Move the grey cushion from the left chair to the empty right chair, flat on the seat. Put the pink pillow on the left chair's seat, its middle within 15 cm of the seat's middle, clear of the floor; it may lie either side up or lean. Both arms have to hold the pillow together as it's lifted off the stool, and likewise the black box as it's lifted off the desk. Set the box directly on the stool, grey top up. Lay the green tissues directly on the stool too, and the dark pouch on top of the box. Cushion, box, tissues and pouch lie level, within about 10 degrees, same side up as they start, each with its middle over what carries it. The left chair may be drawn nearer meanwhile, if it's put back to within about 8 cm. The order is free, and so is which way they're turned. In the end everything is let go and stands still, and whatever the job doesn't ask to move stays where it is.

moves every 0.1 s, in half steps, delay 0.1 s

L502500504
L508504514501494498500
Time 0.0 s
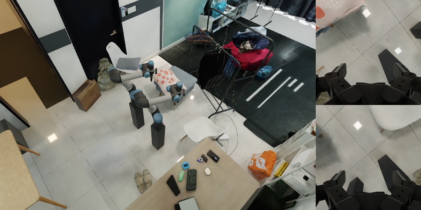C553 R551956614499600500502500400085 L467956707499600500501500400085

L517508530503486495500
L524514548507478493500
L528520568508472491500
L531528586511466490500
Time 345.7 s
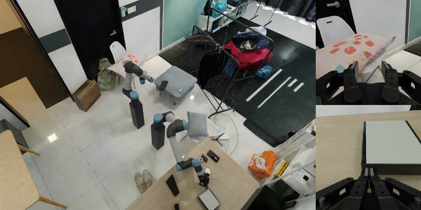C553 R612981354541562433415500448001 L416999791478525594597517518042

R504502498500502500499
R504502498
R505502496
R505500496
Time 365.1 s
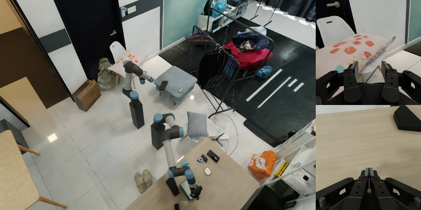C553 R584969327532576444414500450001 L416999791478525594597517518042

R512516500
R509514501
R508514503
R508514503
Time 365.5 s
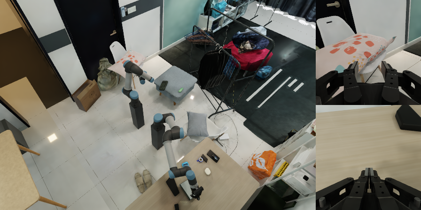C553 R585969327532578446414499449001 L416999791478525594597517518042

R508516503
R506514502
R504510500
R502506501
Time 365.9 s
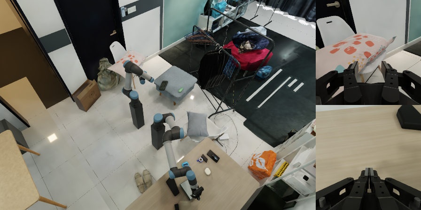C553 R586970327532578446414500449001 L416999791478525594597517518042

R502504501
hold
hold
hold
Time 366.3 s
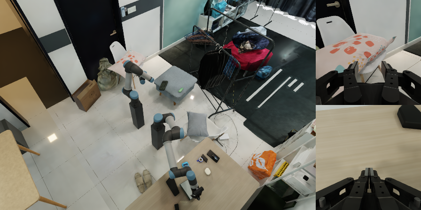C553 R586971327532578446414500449001 L416999791478525594597517518042

hold
R501508498500500500520 L500500500500500500527
R501516498500500500520 L500500500500500500527
R501522498500500500540 L500500500500500500525
R501522498500500500528 L500500500500500500513
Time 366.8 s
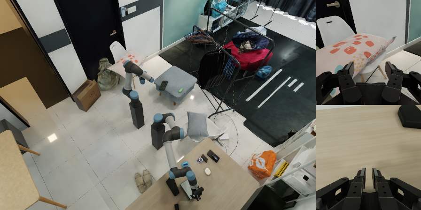C553 R586972327532578446414500449017 L416999791478525594597517518063

R501524498500500500540
R502526497500500500533
R501530498500500500540
R501532498500500500531
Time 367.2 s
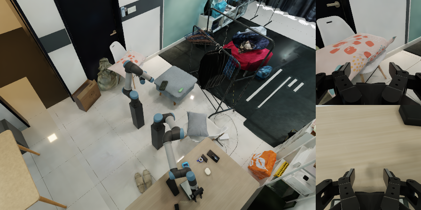C553 R586976326532578446414500449057 L416999791478525594597517518070

R500534500502500501522
R499536502502500501511
R499538502
R499526502
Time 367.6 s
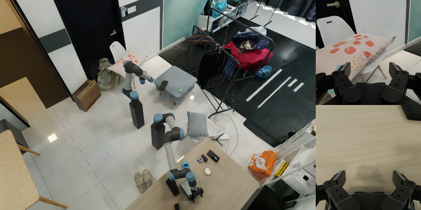C553 R586982327532578447414500449084 L416999791478525594597517518070

R497512505
R493504512
R491502522503496502500
R490498527507490504500
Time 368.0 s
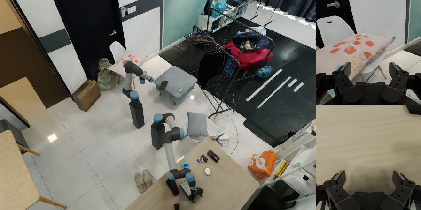C553 R586985328532579447414500449084 L416999791478525594597517518070

R490494531510488506500
R492494521507492504500
R489494521507492504500
R487494525508490505500
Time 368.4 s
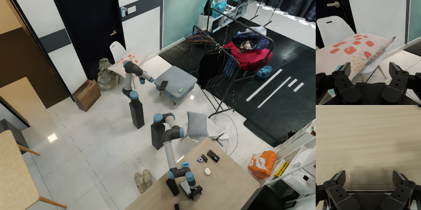C553 R585985333532582453418500443084 L416999791478525594597517518070

R484494533512486507500
R487494520507492504500
R484494518506496506500
R479496522506498506500
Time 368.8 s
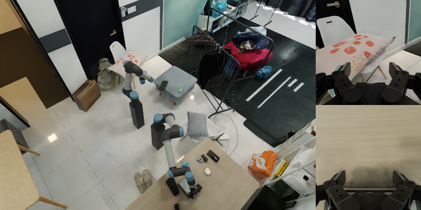C553 R584985337532586460421500438084 L416999791478525594597517518070

R475496529511498509500
R481496519507498504500
R479494515506502506500
R475494517506504506500
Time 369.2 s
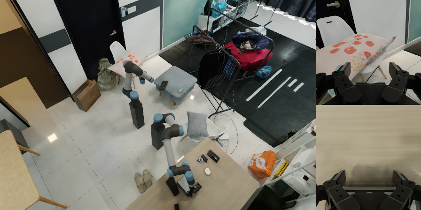C553 R582986341529589465422500437084 L416999791478525594597517518070

R469494523509506508500
R479494515507504504500
R475494513507506504500
R473494513506510506500
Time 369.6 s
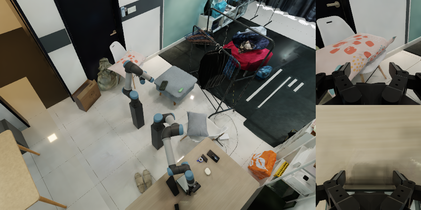C553 R578986345525591468421500439084 L416999791478525594597517518070

R464494520509514508500
R474494512506510506500
R477494514505508503500
R475494517503506502500
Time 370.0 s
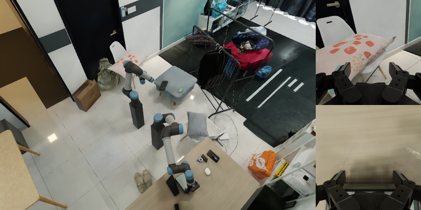C553 R574986347520594471417500444084 L416999791478525594597517518070

R469494523505508503500
R477494514503506502500
R479494515
R480494520503502502500
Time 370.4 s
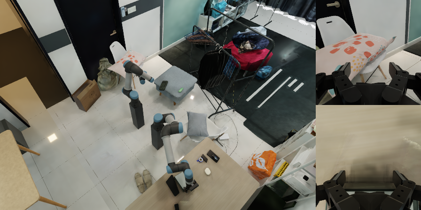C553 R571986350518595473416500447084 L416999791478525594597517518070

R475494529
R481492519
R479492518502500501500
R478492519503500502500
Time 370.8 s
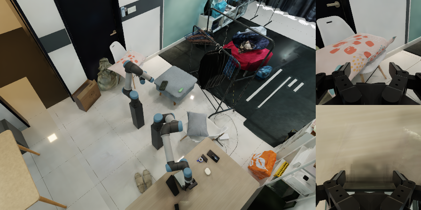C553 R569986355516595474415500447084 L416999791478525594597517518070

R476494527505500503500
R481494519
R481492519502502504500
R477492521
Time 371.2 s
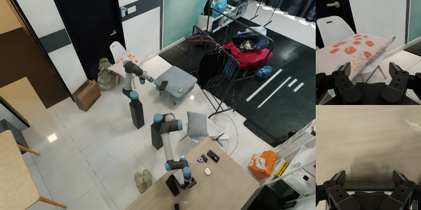C553 R566986358515596477415500447084 L416999791478525594597517518070

R475494529503502502500
R481494519
R482492517503500502500
R480492520
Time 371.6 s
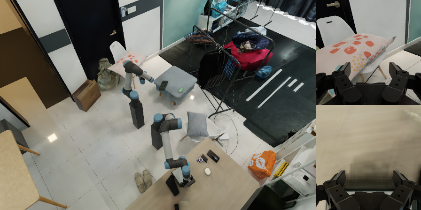C553 R564986362514597479415500447084 L416999791478525594597517518070

R475494529503500502500
R481494519
R482492517503500502500
R480492520
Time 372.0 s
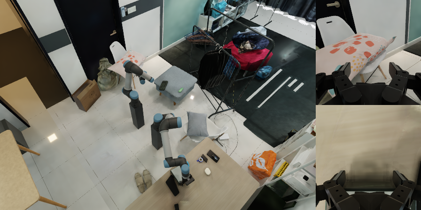C553 R561986366513597481415501447084 L416999791478525594597517518070

R475494529504500505500
R481494519
R482494517
R482494522
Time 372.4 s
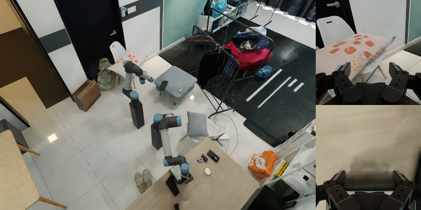C553 R559986370511598483415500447084 L416999791478525594597517518070

R477492528
R484492518
R482492517
R480494520
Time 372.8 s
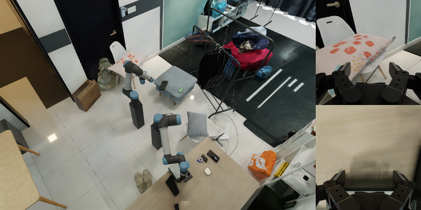C553 R557986374511598483415500447084 L416999791478525594597517518070

R476492527
R484492518
R484492518
R480494520
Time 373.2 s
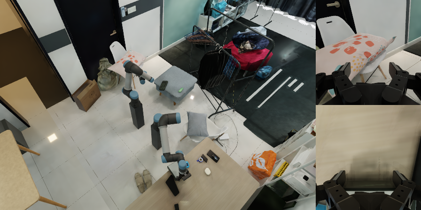C553 R554986378511598483415500447084 L416999791478525594597517518070

R476494527
R482494517
R484494518
R482494522
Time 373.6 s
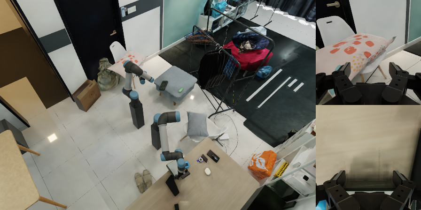C553 R552986382511598483415500447084 L416999791478525594597517518070

R477492528
R482492517
R485494512
R485494512
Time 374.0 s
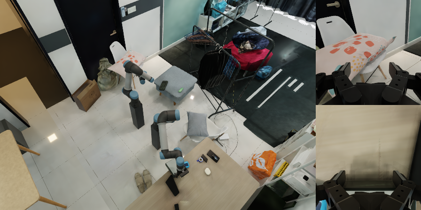C553 R549986386511598483415500447084 L416999791478525594597517518070

R489486510498502499486
R493478503498502499486
R497474498498502499486
R497474498
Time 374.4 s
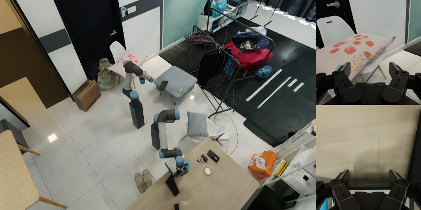C553 R548984387511598483415500447070 L416999791478525594597517518070

R497476498
R497476498
R497478498
R497478498
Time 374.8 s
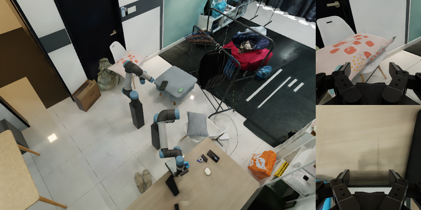C553 R548982387511598483415500447070 L416999791478525594597517518070

R498480496
R497482498
R497482498
R497484498
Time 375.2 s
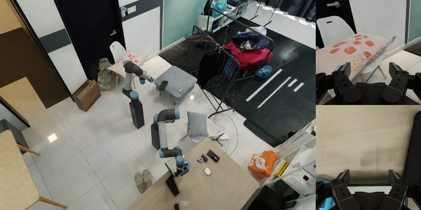C553 R548980386511598483415500447070 L416999791478525594597517518070

R497484498
R498484499
R498486499
R497486498
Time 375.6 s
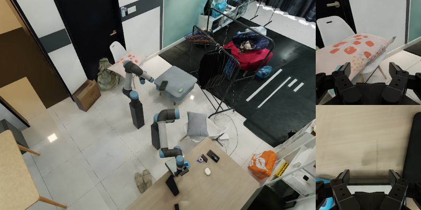C553 R548979386511598483415500447070 L416999791478525594597517518070

R498486499
R498486499
R498484499
R498484499
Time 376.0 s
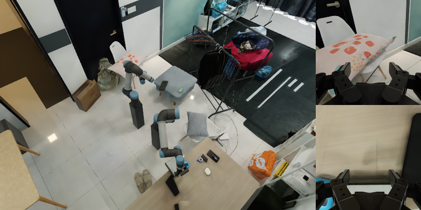C553 R548978386511598483415500447070 L416999791478525594597517518070

R498484499
R498486499
R498486499
R498486499
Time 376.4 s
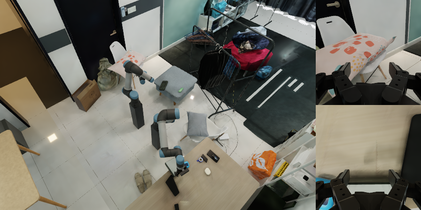C553 R548977386511598483415500447070 L416999791478525594597517518070

R498488499
R498490499
R498490499
R498490499
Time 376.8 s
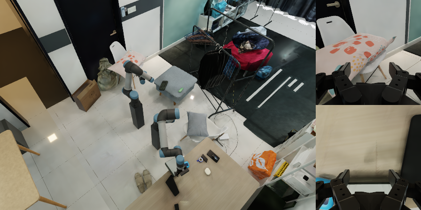C553 R549976386511598483415500447070 L416999791478525594597517518070

R498492499
hold
hold
hold
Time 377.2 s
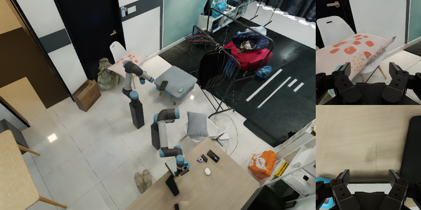C553 R548975386511598482415500447070 L416999791478525594597517518070

hold
R498496503500502500500
R493486512498510496500
R486474526494524494500
R479460541492536490500
R475450555489546488500
R469444568486552484500
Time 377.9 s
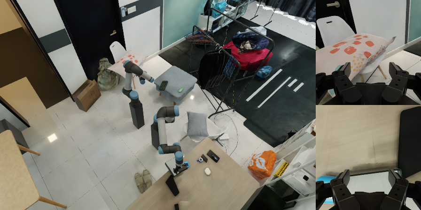C553 R546970391512597477408502461070 L416999791478525594597517518070

R467446578486560481500
R466448587485562479500
R467454593484564476500
R468460596484562473500
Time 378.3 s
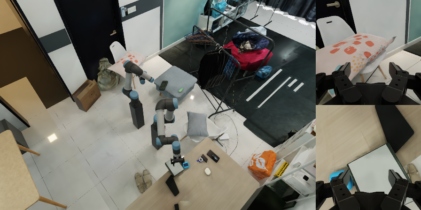C553 R540959405512592463401512497070 L416999791478525594597517518070

R470468592485560471500
R473474587485554471500
R477484580486548474500
R483490568488538478500
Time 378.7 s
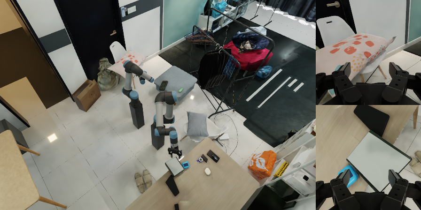C553 R535953422512586450409530530070 L416999791478525594597517518070

R487496551492528483500
R491500532496518488500
R496504514499508494500
R498504503
